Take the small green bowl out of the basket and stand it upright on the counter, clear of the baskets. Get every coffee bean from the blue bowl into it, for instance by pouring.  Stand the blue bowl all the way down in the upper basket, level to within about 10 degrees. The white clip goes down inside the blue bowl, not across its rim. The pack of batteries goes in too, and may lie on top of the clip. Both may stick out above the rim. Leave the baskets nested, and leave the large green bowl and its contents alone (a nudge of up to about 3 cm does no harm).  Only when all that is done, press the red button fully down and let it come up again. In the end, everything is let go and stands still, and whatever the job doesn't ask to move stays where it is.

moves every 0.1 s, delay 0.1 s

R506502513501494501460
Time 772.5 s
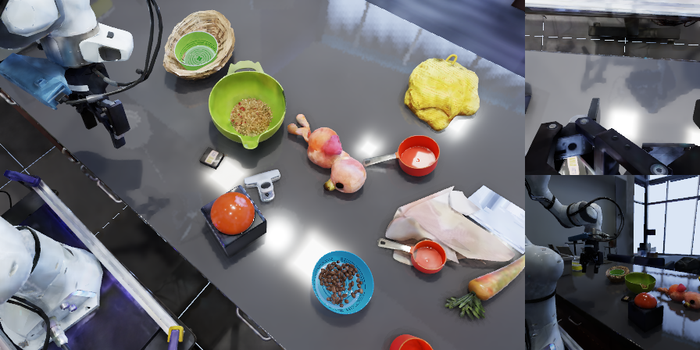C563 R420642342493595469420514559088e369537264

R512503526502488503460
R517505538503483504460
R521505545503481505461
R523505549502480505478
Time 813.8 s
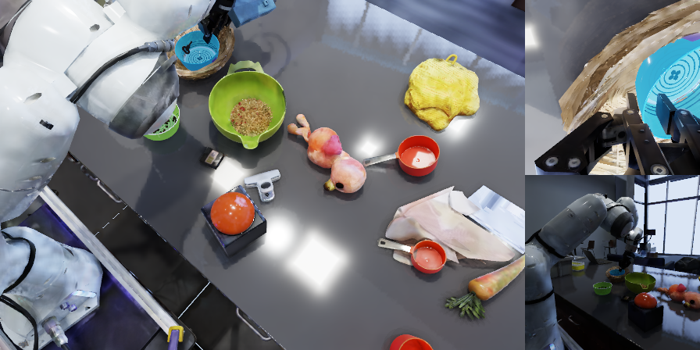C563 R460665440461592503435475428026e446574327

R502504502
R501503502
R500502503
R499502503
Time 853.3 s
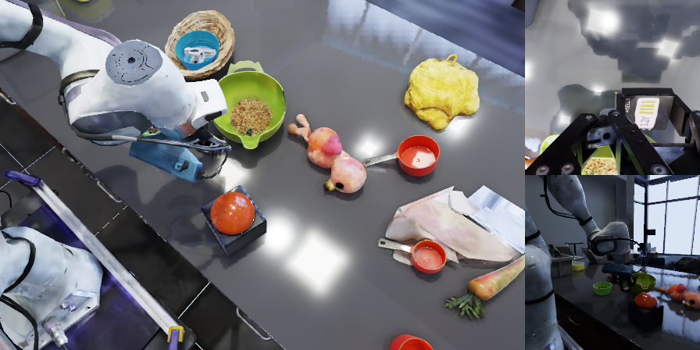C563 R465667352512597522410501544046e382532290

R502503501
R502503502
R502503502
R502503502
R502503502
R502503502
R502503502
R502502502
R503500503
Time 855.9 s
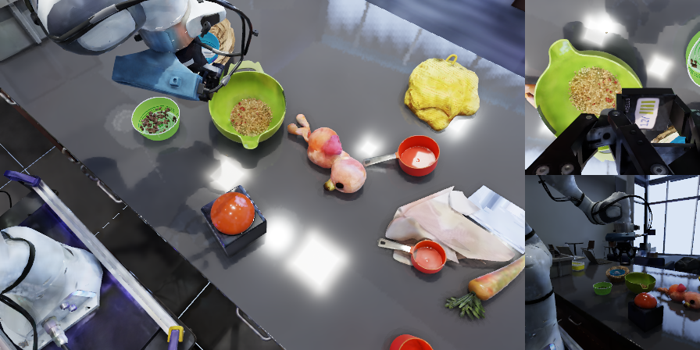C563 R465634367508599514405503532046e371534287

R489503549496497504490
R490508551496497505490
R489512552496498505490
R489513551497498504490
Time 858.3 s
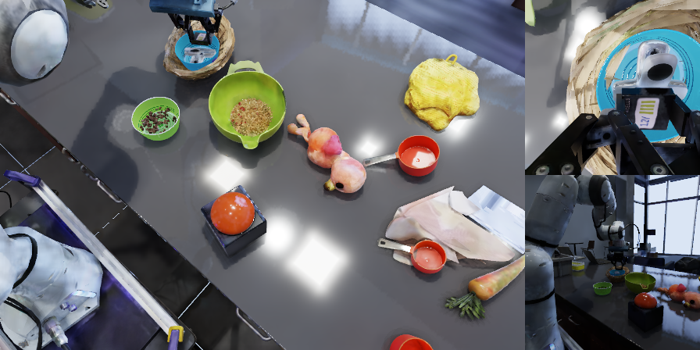C563 R456660431500600500401500516046e424550323

R489505507
R489505508
R488505508
R488504508
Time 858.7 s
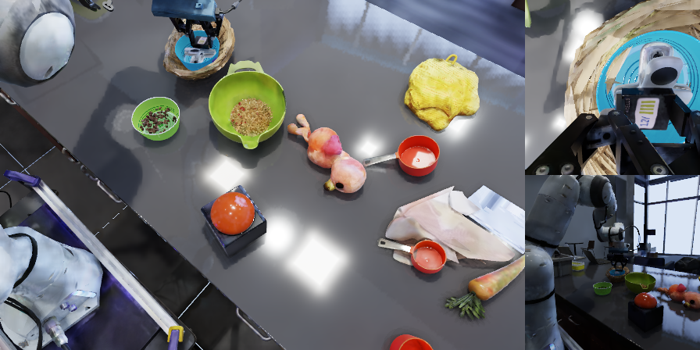C563 R456663431500600500401500516046e425551324

R488502508500500500514
R488499508500500500511
R488497508501500500511
R488496508501500499505
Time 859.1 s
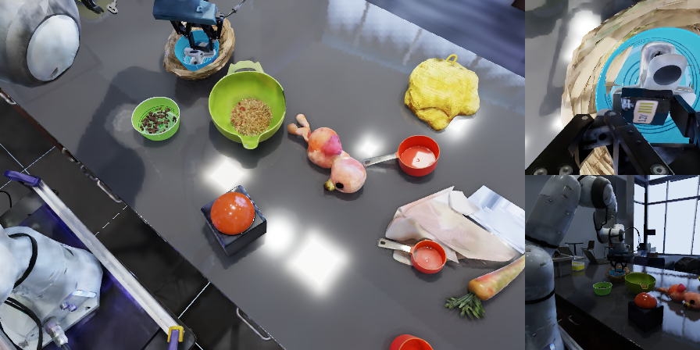C563 R456665431499600500401499516054e425552325

R488495507
R488496507
R490496505
R493496503
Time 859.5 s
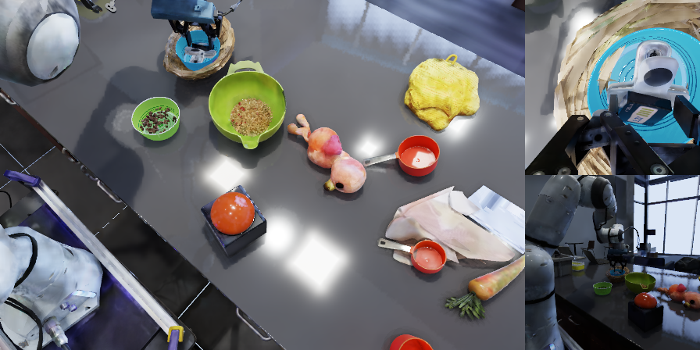C563 R454664432499600500401499516057e425552325

R497496500
R501497498
R502497497
R502497497
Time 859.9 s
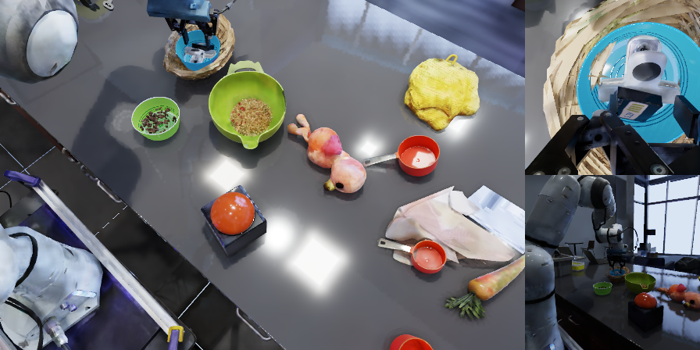C563 R453664433500600501401500516057e424552326

R501498497
R501498497
R500499497
R499500497
R499501497
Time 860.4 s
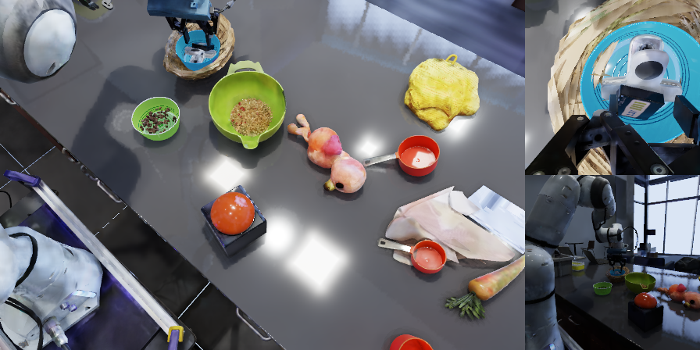C563 R454663433500600501401500516057e424552326

R499501497
R499501497
R499501497
R499501497
R499500497
R499500498
hold
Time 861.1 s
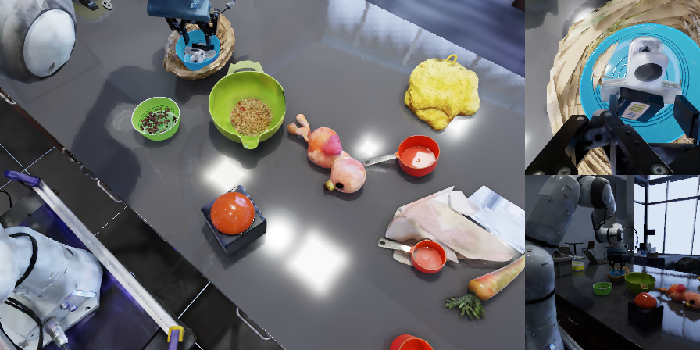C563 R453664433500600501401500516057e424552326

hold
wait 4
R500480497
R501459493
R503458480500500501460
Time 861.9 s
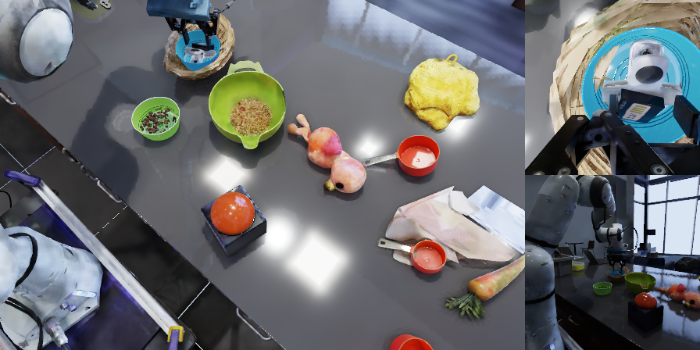C563 R454662432501600500401501516057e423551324

R504464468501500502460
R503478460501499502460
R503490454501498503462
R502496453501498503479
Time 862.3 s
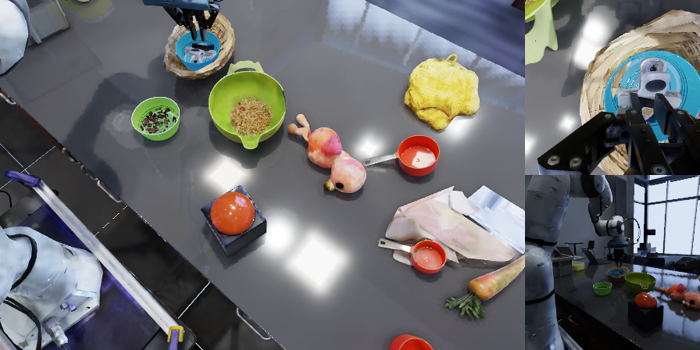C563 R457651423502600499402502518017e418544318

R503497456502498502486
R503496457503498502500
R504494458504498501500
R504493459504498501500
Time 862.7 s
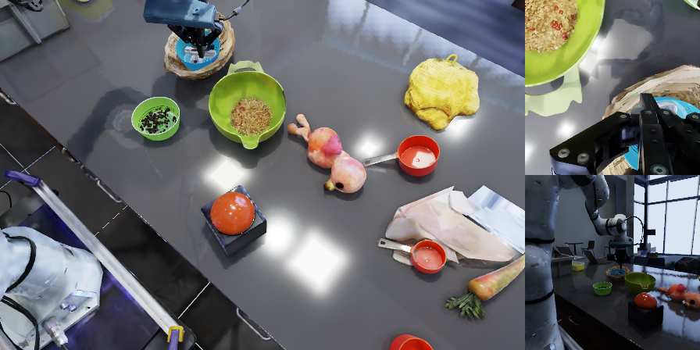C563 R460651408500600497402501518000e412539310

R505492458504498500500
R506492458504498500500
R506492459504498500500
R507492460504498500500
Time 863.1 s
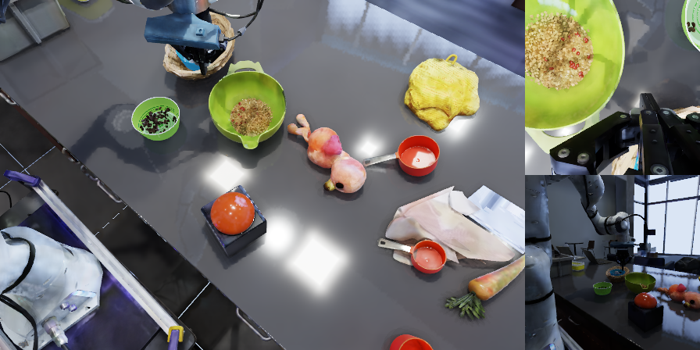C563 R463650393500600496402500518000e404535304

R508491460504498500500
R508491462505498500500
R508491462505498500500
R508491461505497499500
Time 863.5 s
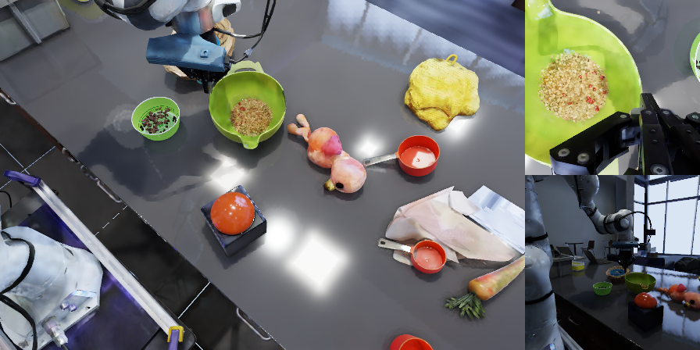C563 R466649379499600496402500519000e395533299

R508491462505497499500
R508491462505497499500
R509490462505498499500
R509490464505498499500
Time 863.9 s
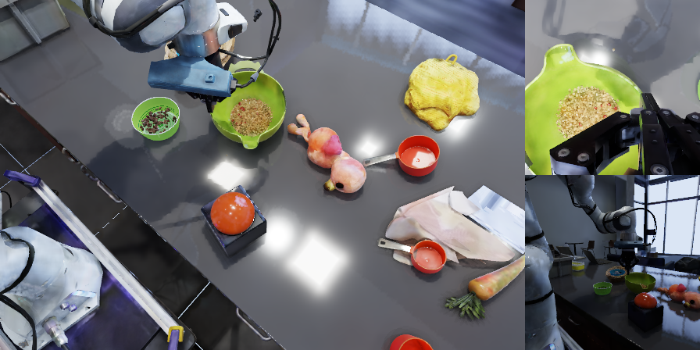C563 R469648364499600496402500518000e388532295

R509490464505498499500
R509491463504497499500
R509491464504497499500
R509491463504497500500
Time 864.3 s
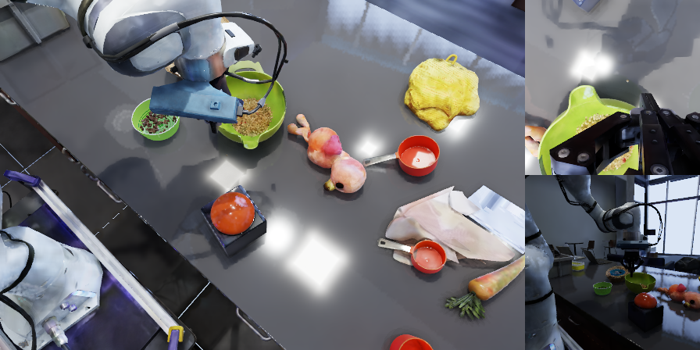C563 R473647350500600496402500519000e383532291

R509490462504497500500
R509490463504497500500
R509489462504497500500
R509489461503497500500
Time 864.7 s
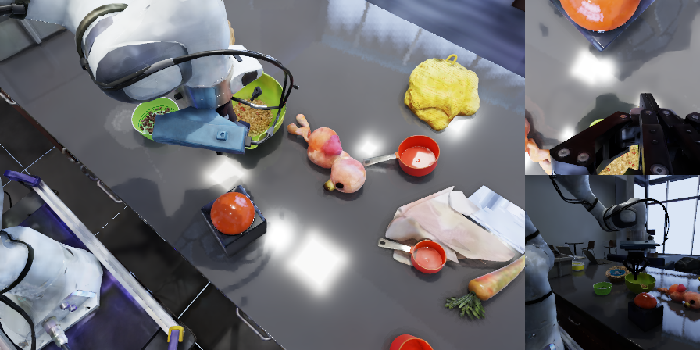C563 R476647337499600497402500519000e379532289

R509489461503497499500
R510489459502497499500
R511490457502496499500
R511490458501496499500
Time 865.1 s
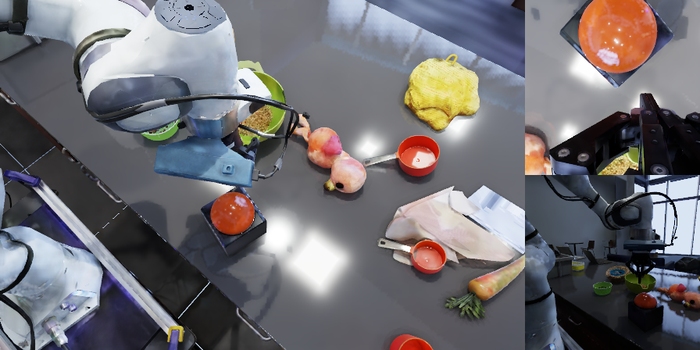C563 R479645324499600499402499520000e376532287

R509491471501496499500
R508497477500496499500
R507501482500496499500
R507504484500496499500
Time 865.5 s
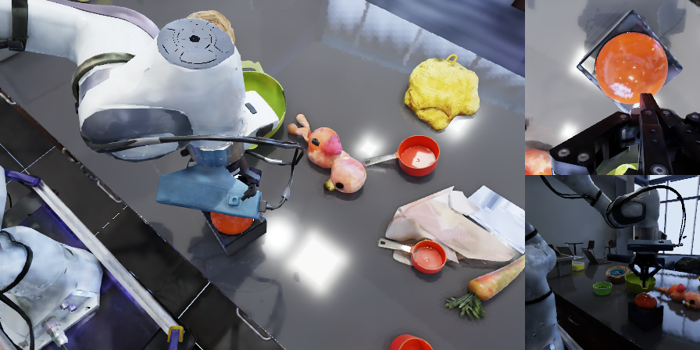C563 R481645314499600500402499520000e375533285

R508507489500496498500
R509508494501496498500
R510509498501496498500
R510508499500496498500
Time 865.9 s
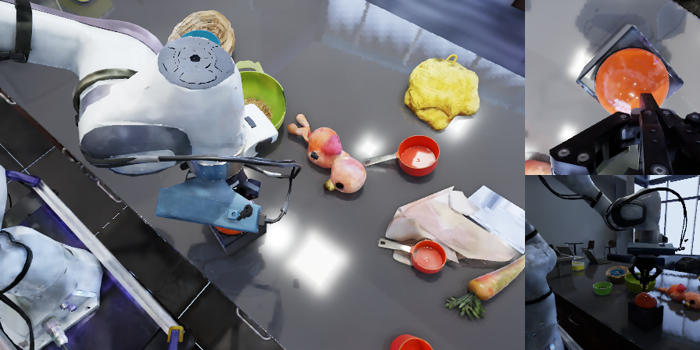C563 R480648310498600500402498520000e375533285

R511508500500496498500
R512508501500496498500
R513509501501496498500
R513510502501496499500
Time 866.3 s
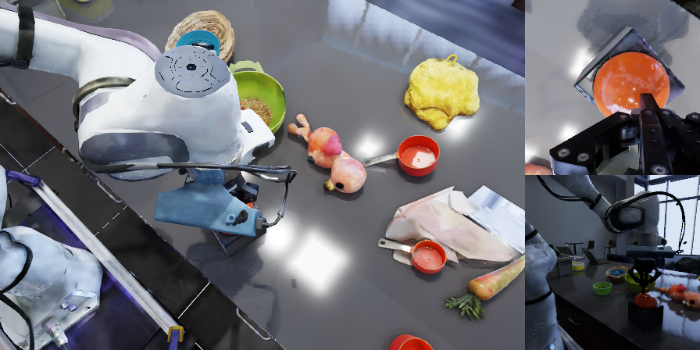C563 R480650310499600500402499520000e375533285

R513509502501496499500
R513506502501496499500
R513506502501496499500
R513505502501496499500
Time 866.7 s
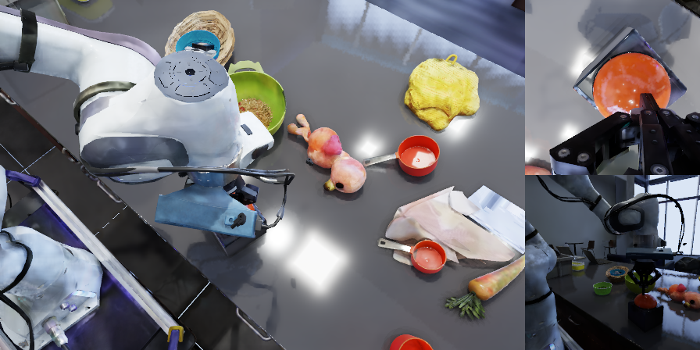C563 R480651310499600500402499519000e375533285

R513505502501497499500
R513505502501497499500
R512504502
R509503502
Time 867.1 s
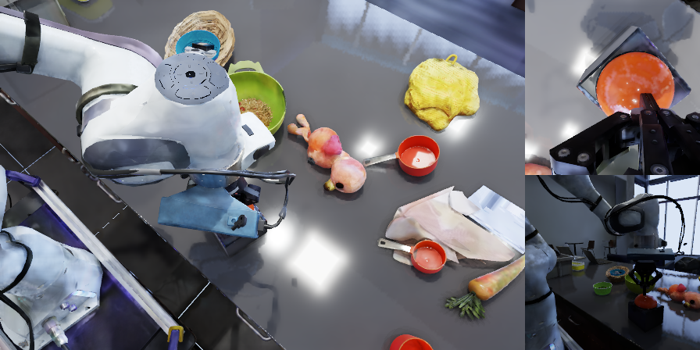C563 R481651310501600500402501518000e376532285

R506503503
R504503503
R503503503
R502503502
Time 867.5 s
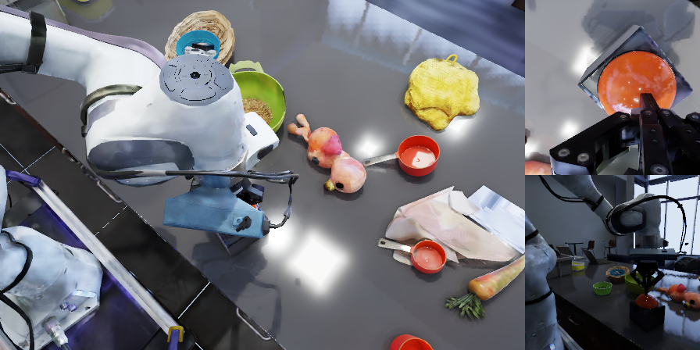C563 R483651310501600501401501517000e378532285

R501503502
R500503502
R499503502
R499503502
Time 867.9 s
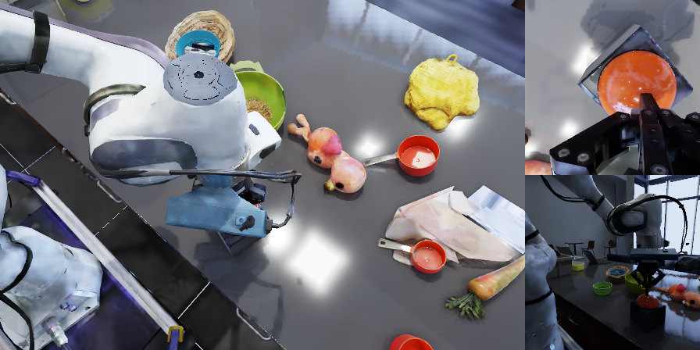C563 R483651310501600501401501517000e378532286

R499503502
R499503502
R499503502
R499503502
R499503502
R499483502500499501540
R499462502500499501540
R498442502499500501540
R498425501499500500540
